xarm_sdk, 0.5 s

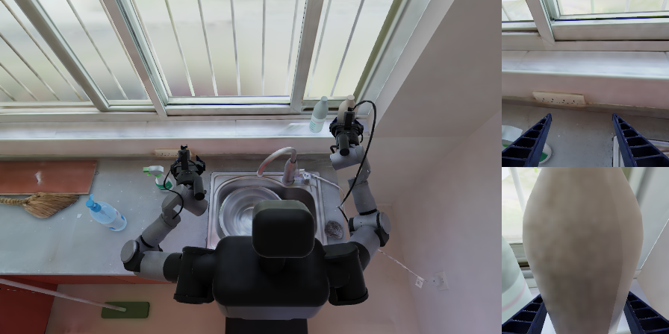R 664 -363 479, 93 -16 -32, -14 -99 9, 73. L 477 324 473, 88 18 -43, 16 -98 -10, 71. Camera -132 39 1575, 45 2 -89, 0 -100 -2
right.set_servo_cartesian([664.0, -363.3, 478.6, 164.4, -70.4, 6.5])
right.set_gripper_position(598)
left.set_servo_cartesian([477.5, 324.1, 472.8, -166.6, -63.6, -3.1])
left.set_gripper_position(582)

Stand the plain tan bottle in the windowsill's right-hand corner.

right.set_servo_cartesian([706.1, -441.9, 418.0, 176.0, -75.5, -22.7])
right.set_gripper_position(268)
left.set_servo_cartesian([462.7, 384.2, 389.1, -173.8, -66.7, 33.9])
left.set_gripper_position(577)
